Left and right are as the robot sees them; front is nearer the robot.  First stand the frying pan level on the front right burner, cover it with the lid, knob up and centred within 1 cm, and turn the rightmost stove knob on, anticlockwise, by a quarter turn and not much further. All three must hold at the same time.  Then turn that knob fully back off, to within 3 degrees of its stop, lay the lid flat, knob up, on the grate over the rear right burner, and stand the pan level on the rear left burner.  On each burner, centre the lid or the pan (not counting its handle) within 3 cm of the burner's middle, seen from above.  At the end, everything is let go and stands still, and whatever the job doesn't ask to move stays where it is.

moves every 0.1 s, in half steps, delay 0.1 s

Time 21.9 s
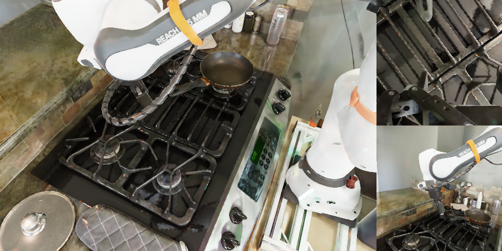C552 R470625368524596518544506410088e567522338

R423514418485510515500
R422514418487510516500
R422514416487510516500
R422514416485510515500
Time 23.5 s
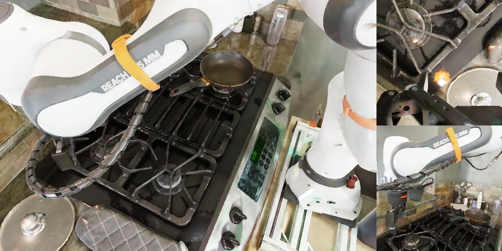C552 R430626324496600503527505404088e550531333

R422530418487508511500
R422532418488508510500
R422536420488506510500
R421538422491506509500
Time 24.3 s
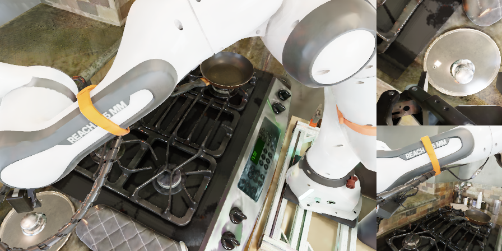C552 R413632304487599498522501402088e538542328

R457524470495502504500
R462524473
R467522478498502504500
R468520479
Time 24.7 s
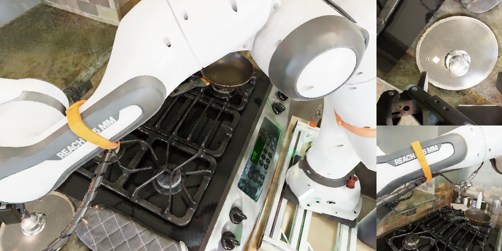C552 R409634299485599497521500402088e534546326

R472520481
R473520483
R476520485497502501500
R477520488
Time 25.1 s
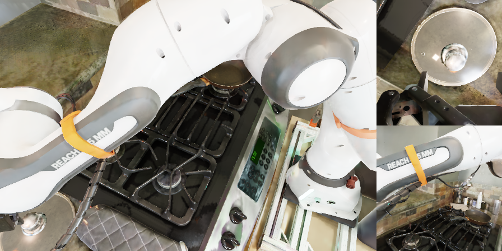C552 R406635296484599497520501402088e532549325

R479518489
R484516492
R488514496
R494512499
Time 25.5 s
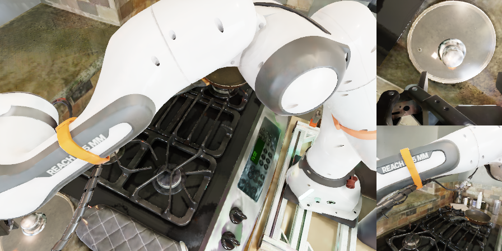C552 R404636295483599497520500402088e530551324

R495512502
R496512503
R498512504
R499510502
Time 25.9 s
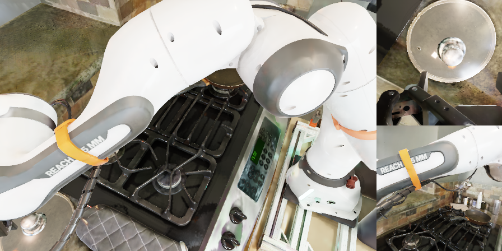C552 R403636294483599497520500402088e530552324

R499508502
hold
hold
hold
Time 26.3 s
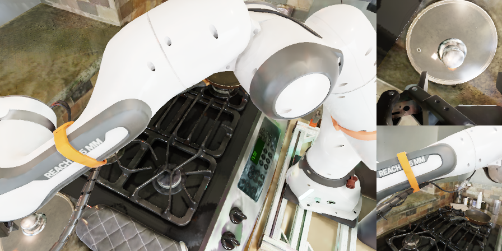C552 R403638295484599497520500402088e529553324

hold
hold
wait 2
R497518501499500502483
R494538499499500502483
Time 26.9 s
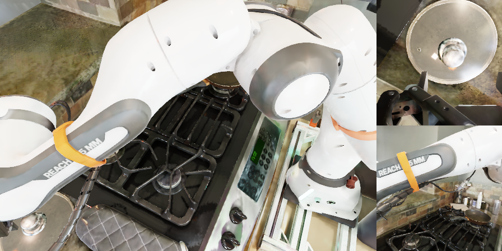C552 R403638295484599497520500402087e529553324

R489560499499500502485
R484576496499500502495
R483560498
R480556499
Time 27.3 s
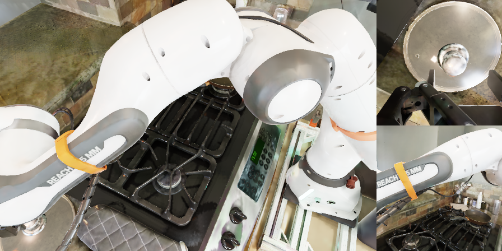C552 R403645295486599497519499402071e527556324

R477546497499500506500
R477540497501500507500
R479528498501500507500
R480526499501500507500
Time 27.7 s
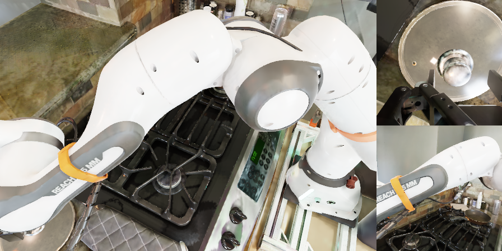C552 R402653294486599496519499402071e525559323

R481522497501500507500
R481522497
R481522497
R481522497
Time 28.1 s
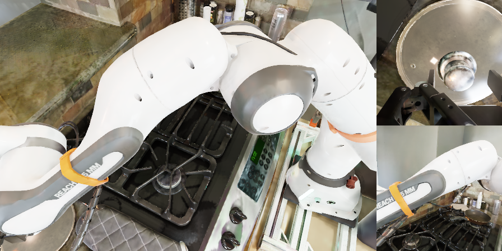C552 R401656294486599496519499402071e524561323

R481522497
R482520495
R484514496
R484508496
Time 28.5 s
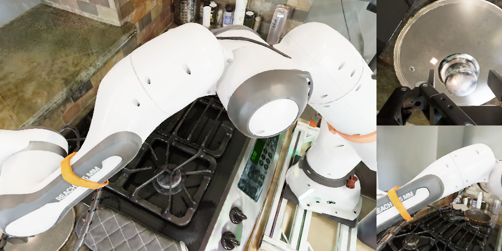C552 R401659294486599496519499402071e523563323

R486504497
R486502497
R487502495
R487502495
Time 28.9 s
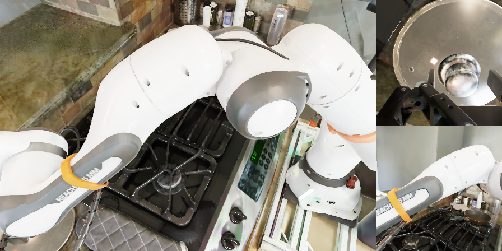C552 R400659294485599496519499402071e523563323

R490502497
R495502497
hold
hold
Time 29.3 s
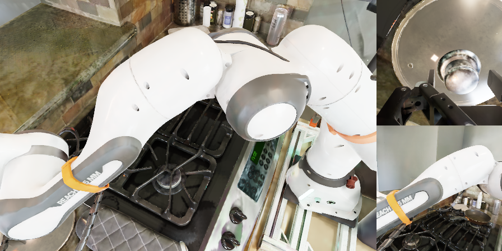C552 R399660294483599497519500402071e523564323

hold
hold
R502500501498500499460
R500500500498500499460
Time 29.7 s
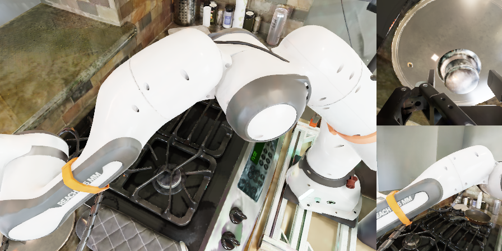C552 R399660294483598497519500402069e523564322

R500500500498500499460
R500500500498500499460
R500500500498500499460
R502500501498500499460
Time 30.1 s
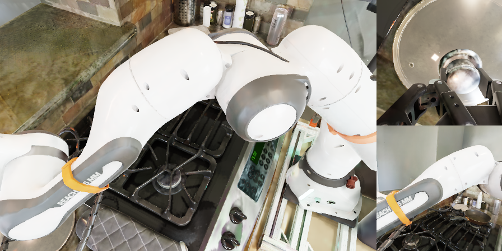C552 R399660294483598497519500402044e523564322

R502500501498500499460
R502500501498500499460
hold
hold
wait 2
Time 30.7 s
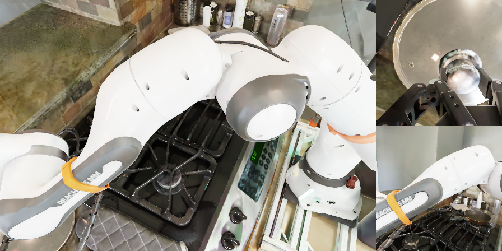C552 R399660294483598497519500402044e523564323

R505478498499506497490
R509456500498512499490
R513426505499518497490
R518400509501522498490
R526378516501528498490
